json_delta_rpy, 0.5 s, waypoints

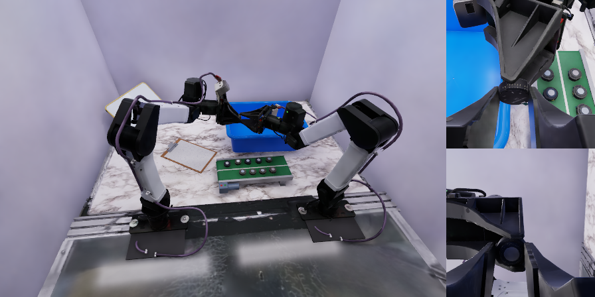R 301 -28 230, 57 82 5, -3 8 -100, 28. L 296 -2 237, -1 -99 -10, -100 1 3, 27. Camera -386 112 710, 73 -6 -68, -8 -100 0

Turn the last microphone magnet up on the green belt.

{"right": {"position": {"x": -0.2, "y": -3.0, "z": -2.2}, "rotation": {"roll": -0.1, "pitch": 0.4, "yaw": 0.4}, "grip": 0.16}, "left": {"position": {"x": -0.1, "y": 4.0, "z": 1.6}, "rotation": {"roll": 0.0, "pitch": -0.1, "yaw": -0.5}, "grip": 0.62}}
